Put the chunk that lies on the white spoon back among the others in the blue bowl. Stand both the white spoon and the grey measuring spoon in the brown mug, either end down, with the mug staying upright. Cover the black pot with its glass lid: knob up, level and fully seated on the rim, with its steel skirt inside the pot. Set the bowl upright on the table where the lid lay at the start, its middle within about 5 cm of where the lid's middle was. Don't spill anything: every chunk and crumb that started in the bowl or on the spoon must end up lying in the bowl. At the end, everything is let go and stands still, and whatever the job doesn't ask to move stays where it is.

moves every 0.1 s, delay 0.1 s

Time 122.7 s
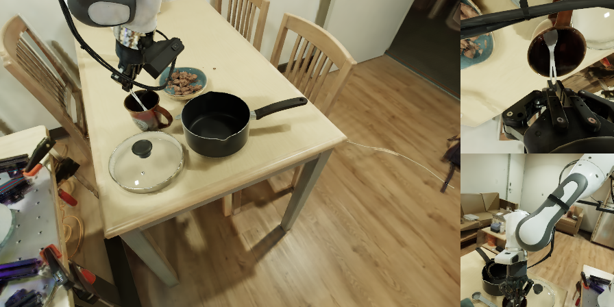C552 R425611399460591513468500405012e407470316

hold
hold
hold
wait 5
R500499500501500500521
R500499500501500500521
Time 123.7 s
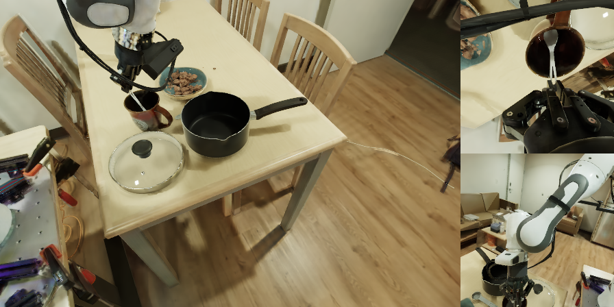C552 R425611399460591513468499405012e407470316

R500499499500500500521
R500499499500500500512
hold
hold
hold
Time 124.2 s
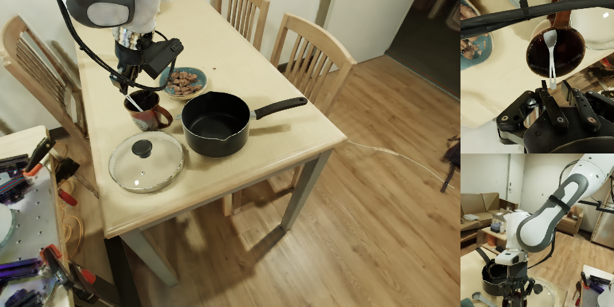C552 R425611399460591513468499405033e407469316

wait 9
R507480497
R514461494
R518460480499500497509
R521466468498500492509
R514478470498499493505
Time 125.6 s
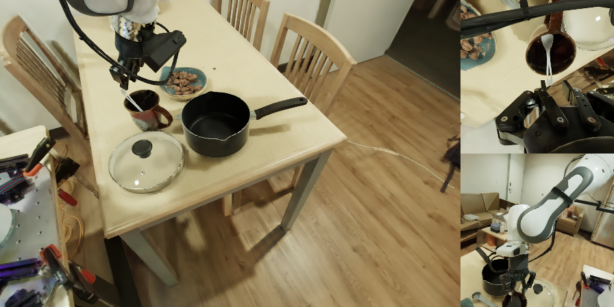C552 R429604396462592513467499406039e401467314

R508494463497499491509
R506504459496499490509
R507510459496499490508
R512514457496499488510
R515516456496499486510
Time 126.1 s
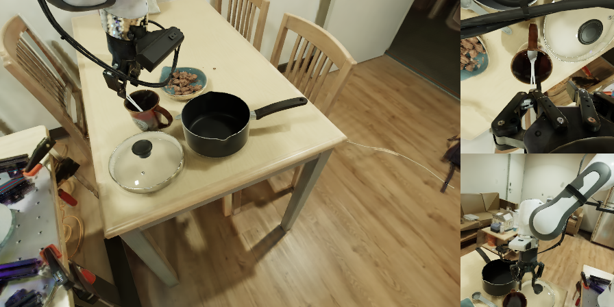C552 R433603383472596509466499406052e390462312

R516516457496498486509
R516519456496498486511
R515520458496498486510
R515521461496498487507
R512516471497499490500
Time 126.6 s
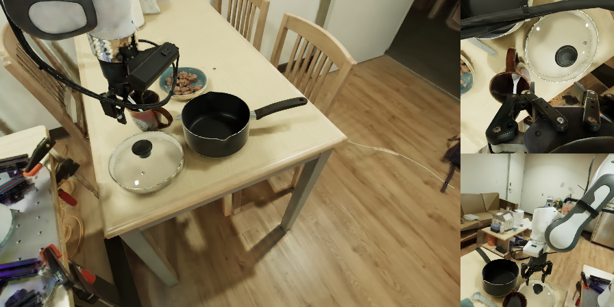C552 R437610368488599504467499406072e385461311

R509517480498500492505
R508517488499500494505
R507517492499501496500
R505518496500501497500
R504518499
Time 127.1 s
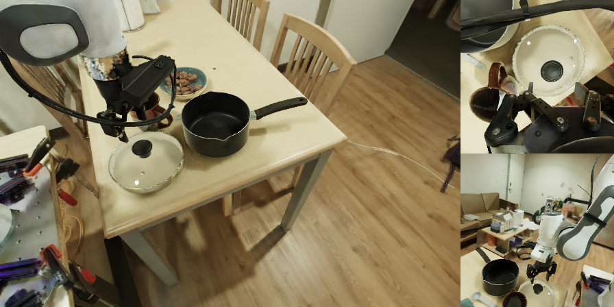C552 R439615359497600499468498405077e386461310

R504517501
R503517502
R503516503502501500500
R503516503501501499500
R502514504
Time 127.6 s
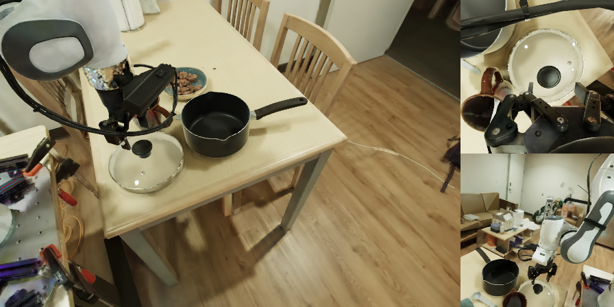C552 R440619356499600499468498405077e391462309

R500511506
R500509508
R500507508
R501506508
R501506508
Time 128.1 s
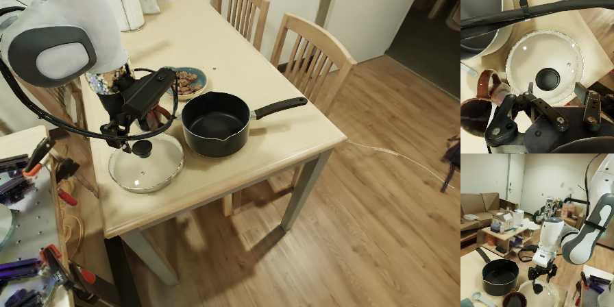C552 R441621356500600498468498405077e394463309

R501505507
R501504506
R502502504
R502501503
R502500501
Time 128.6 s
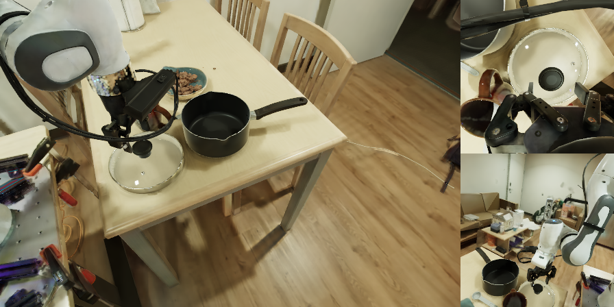C552 R440622357499600500467499406077e396464310

hold
hold
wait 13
R499509499
R499517499
R499523499
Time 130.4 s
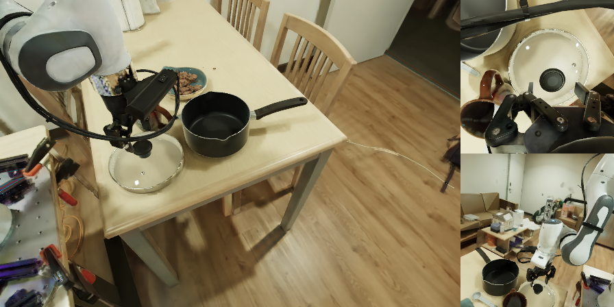C552 R441623357500600499468499405077e398464310

R498525502
R498525504502501502500
R500523505502501502500
R501520506
R502518506
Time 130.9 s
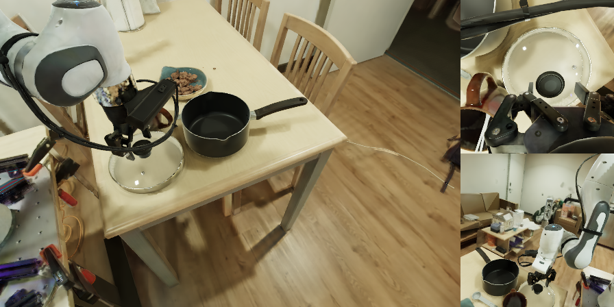C552 R440628356501600498468499405077e403467311

R502515506
R502515506
R502515505
R502514505
R502512505
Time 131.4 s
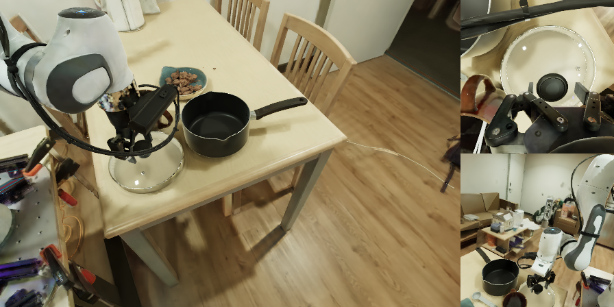C552 R440632356500600499468499405077e407469313

R502511505
R503509504
R503508504
R502507504
R502506504
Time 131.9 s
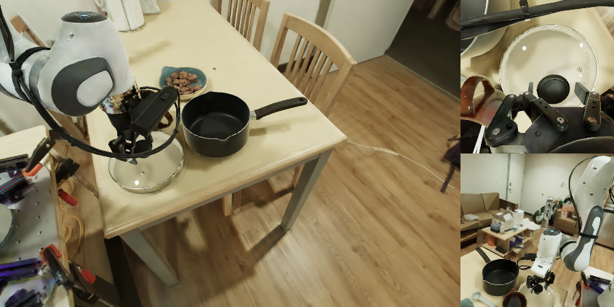C552 R440633356500600499468499405077e409470314

R501506503
R501505502
R501503501
hold
hold
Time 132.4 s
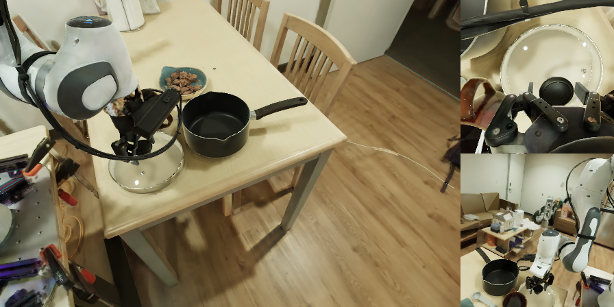C552 R441635357499600500467499405077e411471315

hold
R500498500
R499498500
R499498500
R499498500
R500498499
R500498499
R500498499
R500498499
R500498499
R500498499
R500498499
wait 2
R499499499
R498500498
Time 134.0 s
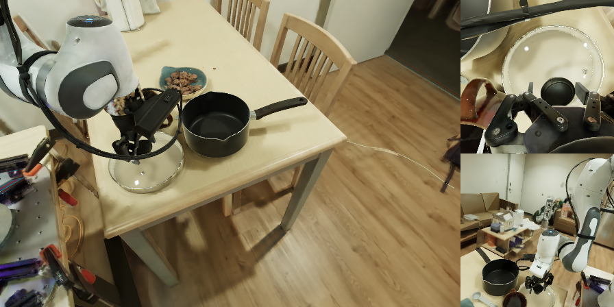C552 R441635358500600500468500405077e411471315

R498500498
R498500499500500500460
R499500499500500500460
R500500500500500500460
R500500500500500500460
R500500500500500500460
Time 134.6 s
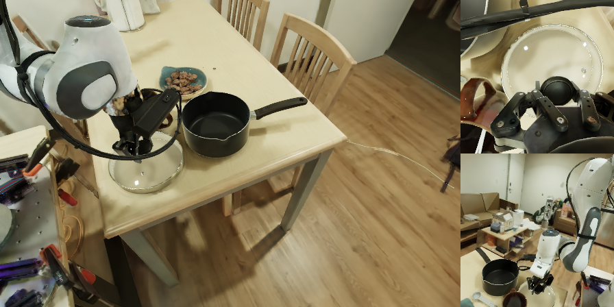C552 R441635357500600500468500405055e410471315

R500500500500500500460
R500500500500500500460
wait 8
R501486495
R502472490
R504455486
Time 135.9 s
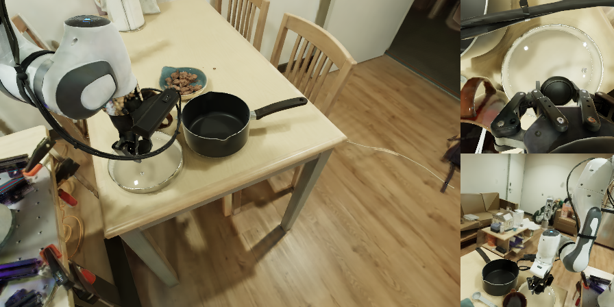C552 R440634357499600500467500406054e408470314

R507442482
R509435483498499498490
R509432485497499497490
R513435493496502497490
R517438501496504498490
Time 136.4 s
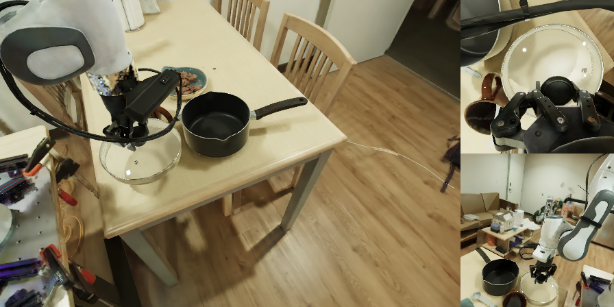C552 R442617354497600501463500407054e390462309

R525448512497508499490
R531456523498510501490
R528468526499510502490
R532477531499513503490
R536483533499515504490
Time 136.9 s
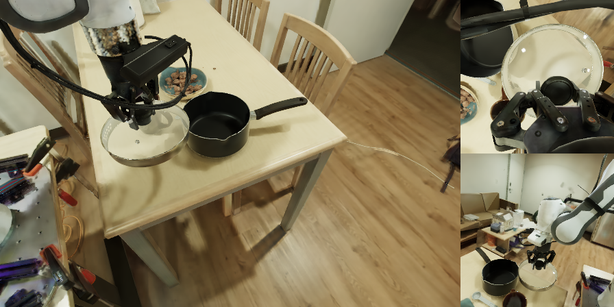C552 R450601356500600495453496412054e375459309

R536488535499515505490
R539492539500516506490
R542495542500517507490
R541497541501516507490
R544498542501517507490
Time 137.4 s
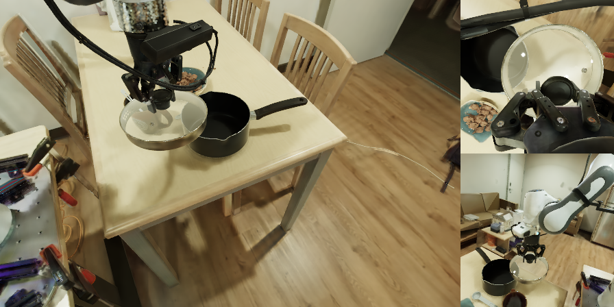C552 R462597364498600491437492423054e387461309

R545500542500518507490
R543501540500517507490
R543503541499517507490
R541505540499517507490
R539506537499516506490
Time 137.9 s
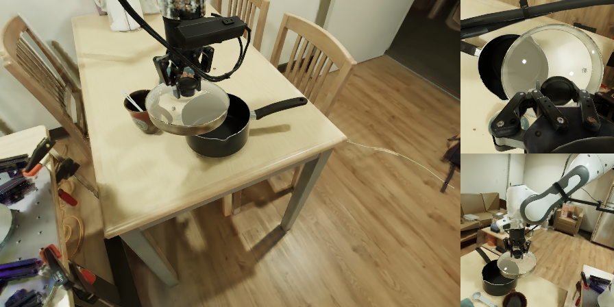C552 R475596374493599491422489438054e406467309

R532506532500512506490
R526509527500509505490
R521510522499507505490
R518511519499506504490
R515510517499505504490
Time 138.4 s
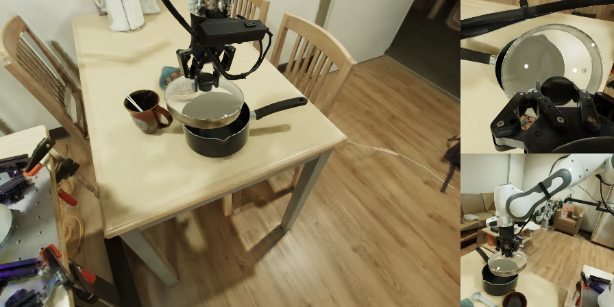C552 R485598382488599492414486451054e418475311

R513509516499504503490
R512507514499503503490
R511506513499503503490
R511506513499503503490
R510506512500503503490
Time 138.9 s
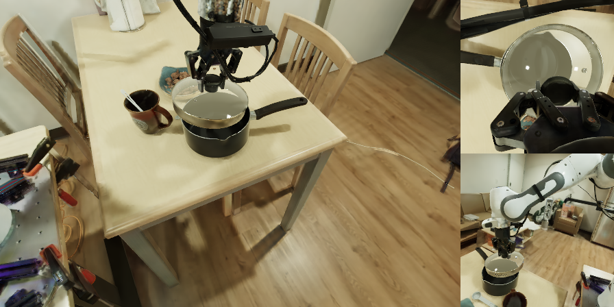C552 R488601385486599493412484455054e422479313

R508505510
R506504508
R504502507
R503501507
R503500507
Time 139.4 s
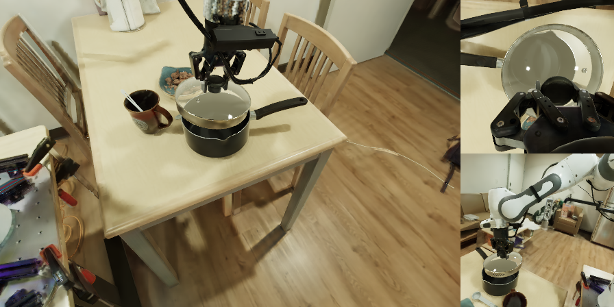C552 R490602386485599493411483457054e424481314

R502500506
R501500503
hold
hold
hold
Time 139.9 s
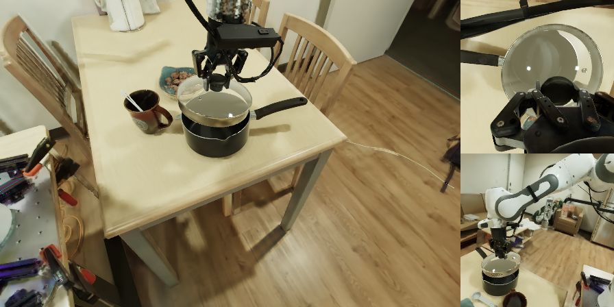C552 R491603387484598493411482457054e426483315

R498499500
R498499500
R498499500
R496503499
R495506499
R494508498
R493511498
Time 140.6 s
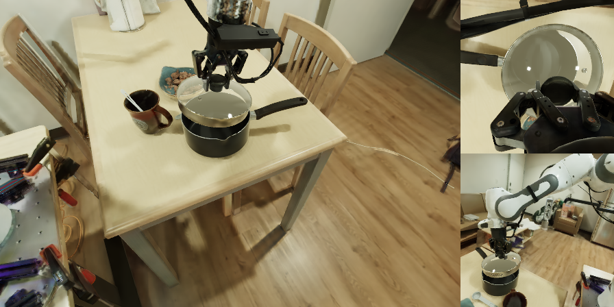C552 R490603387483598493411482458054e426483315

R494514498
R495512498
R498514499
R500515501
R501512502
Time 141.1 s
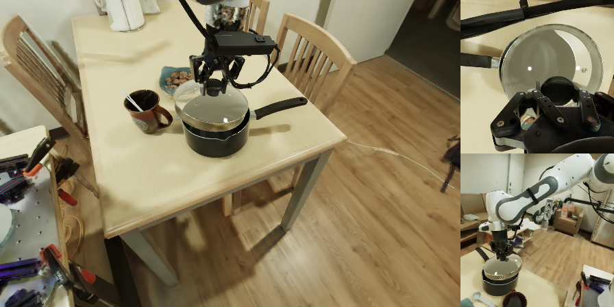C552 R488606386481598492412480458054e426484315

R502512502501499497490
R503512503501499497490
R506510504501499497490
R509509505501499497490
R512507505501499497490
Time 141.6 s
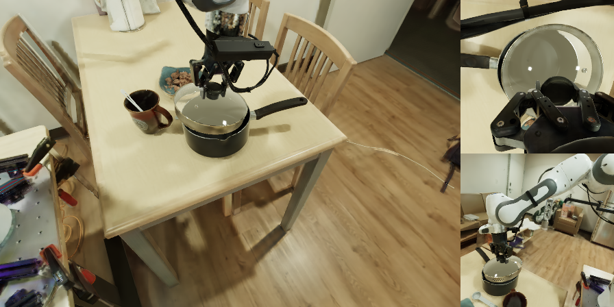C552 R488609387481598492412479458054e427485316

R515505507501499497490
R515505507501499497490
R515505506501499497490
R512506505501499497490
R510507503501499496490
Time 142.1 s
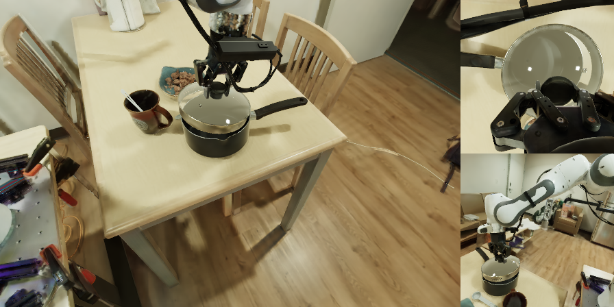C552 R490609388482598493411480458054e428486317

R507509502501498495490
R506512502502498493490
R504514501502498492490
R502516499503499491490
R500517499503499491490
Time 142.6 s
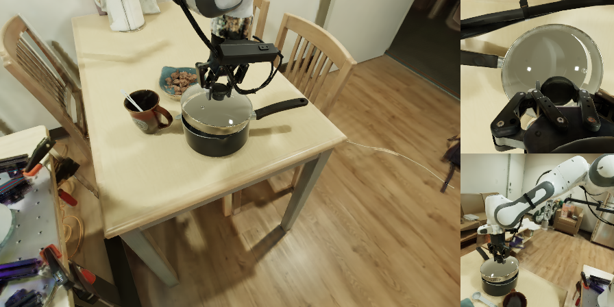C552 R492611389484599494411483457054e429487317

R500516498502499490490
R499513496502499490490
R498510496502500490490
R497508495502500491490
R497507495502500492490
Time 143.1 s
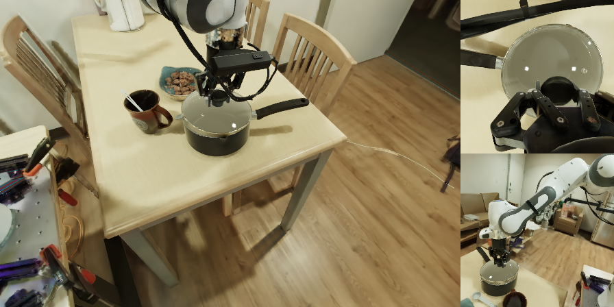C552 R491617389490599497410490457054e428486317

R496507494502499492490
R494508494502499492490
R493509493502499492490
R493507494501500493490
R494506494500500495490
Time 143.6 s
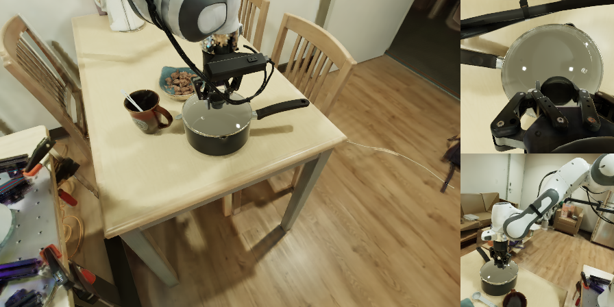C552 R491618389495600500410496457054e427485316

R495504494500500496490
R495504494500500497490
R495504494500500497490
R495504494500500497490
R496504494
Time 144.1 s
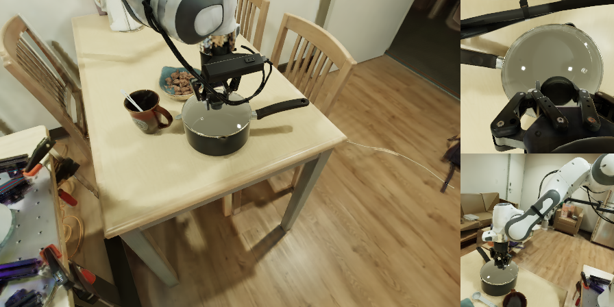C552 R490619389498600501410498457054e427484316

R496503494
R497502495
R498501496
R498501498
R499501498
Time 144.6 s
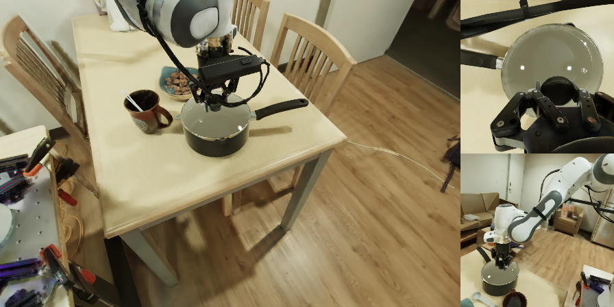C552 R490619388499600501410500457054e426483316

hold
hold
hold
R500501500500499500523
R500501500500499500523
R500501500500499500523
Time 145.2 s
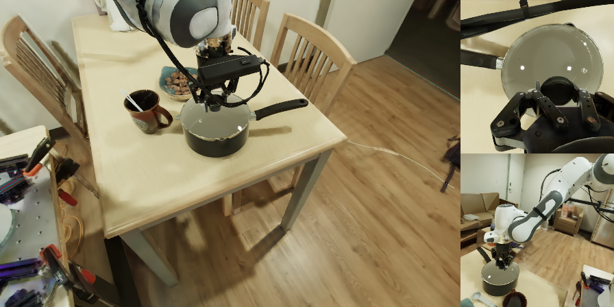C552 R489619387499600500410500457057e426483316

R501500501500500500516
R502498504501500500508
R503497505
R503497505
R503497504
R502498504
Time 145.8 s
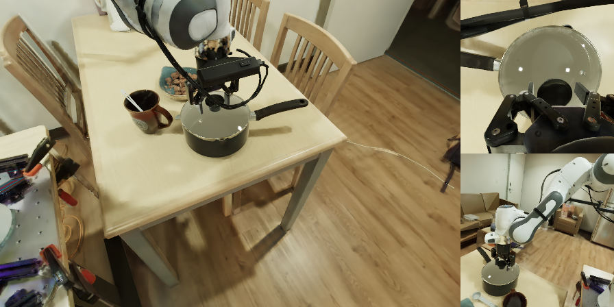C552 R489620386499600500410499456077e426483316

R501499504
R500500503
R499500503
R499501502
hold
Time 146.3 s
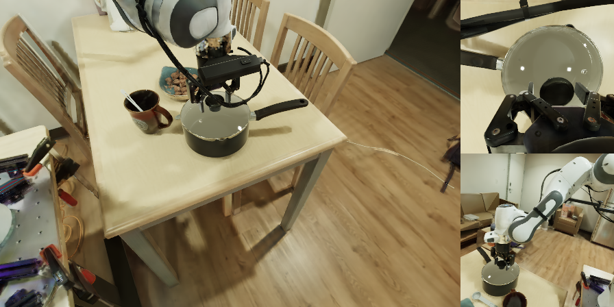C552 R490619387500600500410500456077e425483316

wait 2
R499479501
R499458502
R489453509499501497495
R478455514497501494495
R473469512496501494500
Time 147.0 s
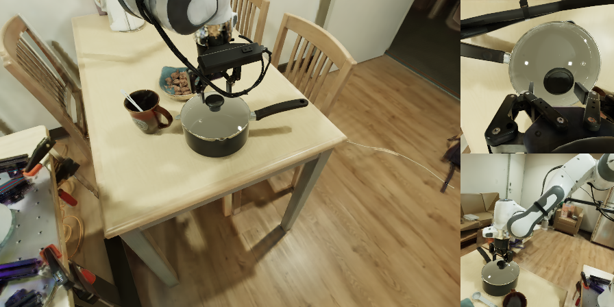C552 R490611391502600503410503457074e423480316

R464484514495503494494
R461493516495504492494
R464498516495504490500
R465501518496505488494
R467502520497505487494
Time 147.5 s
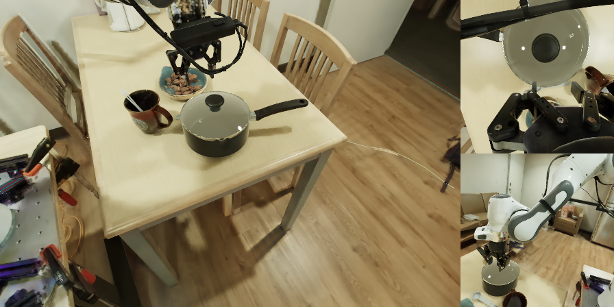C552 R478606401509600500409508459065e415476320

R468502519497505487500
R469503521497505487493
R469504522497505486493
R470505523498506486500
R470508523498506486494
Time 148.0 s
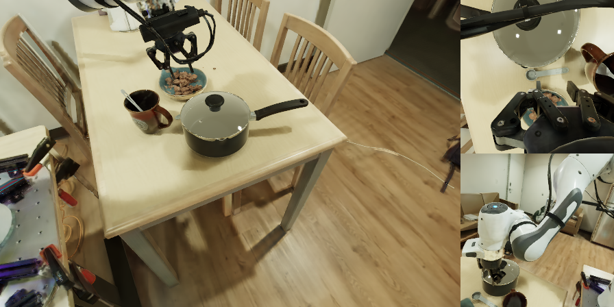C552 R464608412521598496409519463052e409475328

R471511523497506487494
R472514523496506487500
R474517524496506487494
R476518527496507487494
R478519529496507487500
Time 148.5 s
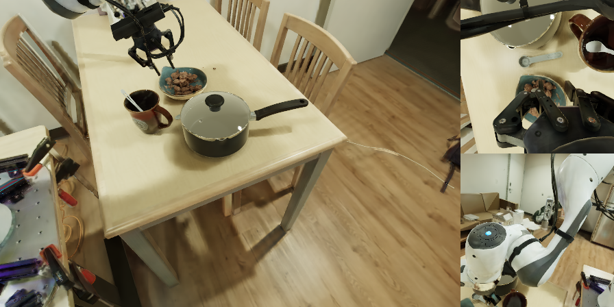C552 R449611422534594493410530468042e403477337

R479520530496507487494
R480521532496507487494
R481522532497507487500
R481524532497506486494
R483523531497506486494
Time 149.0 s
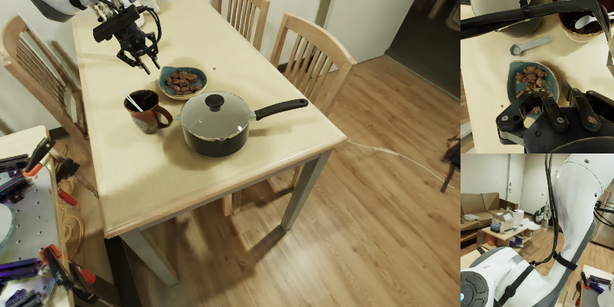C552 R437618432543589488412539473033e398484348

R487522528497506487500
R491519525498505489500
R500512517498504491500
R506512512499503492500
R510512509499503492500
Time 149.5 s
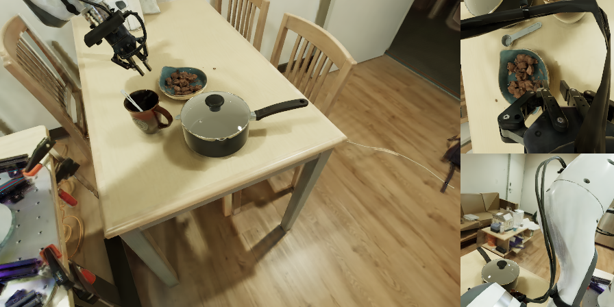C552 R428625440550585483414545476028e394493358

R511513507499502492500
R510513506499502492500
R508512506499502493500
R507510506499502493500
R507509506498502493500
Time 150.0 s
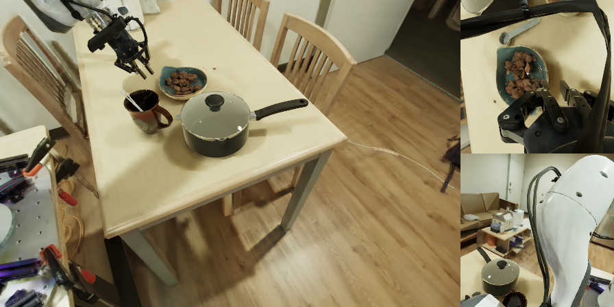C552 R428629442551584482415547478028e394498362

R508508506498501493500
R508506505499501493500
R508504504499501493500
R509502502499501494500
R509500502499501494500
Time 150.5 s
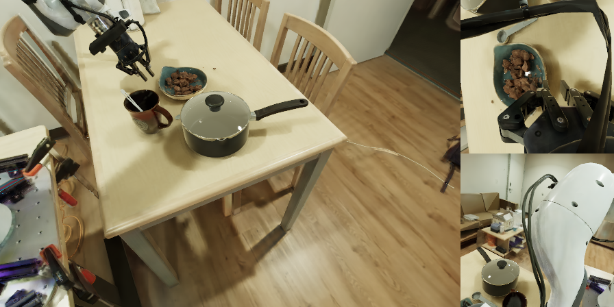C552 R428632443552583481415548478028e393501364

R509499501499501494500
R508499501499500494500
R506499501500500495500
R503500501500500497500
hold
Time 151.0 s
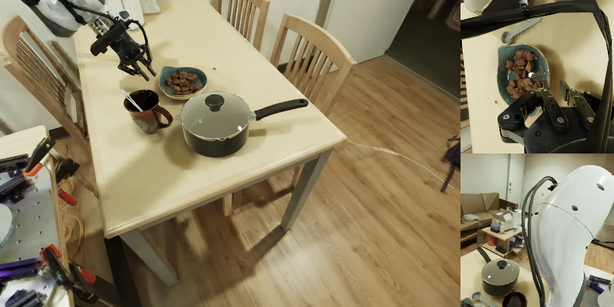C552 R430632444556580480417552478028e392502365

hold
hold
hold
hold
hold
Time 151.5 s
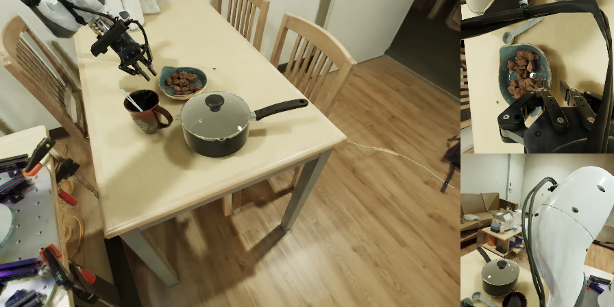C552 R430632444557580480418553478028e392503365

hold
R505508498
R509513497
R512518496
R509516498
R508516501
R506514503
R506513504502499502500
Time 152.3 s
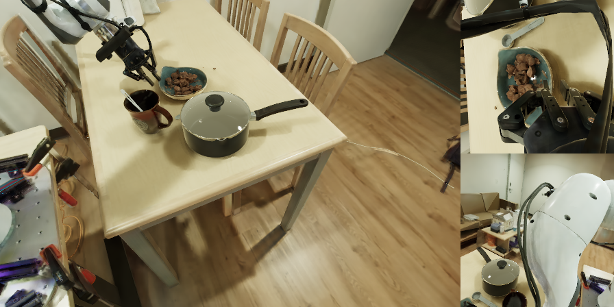C552 R434636441558578478419554477028e393505366

R506513503503499502500
R505511503503499502500
R504511503503500502500
R504511503502500502500
R503509504502499502500
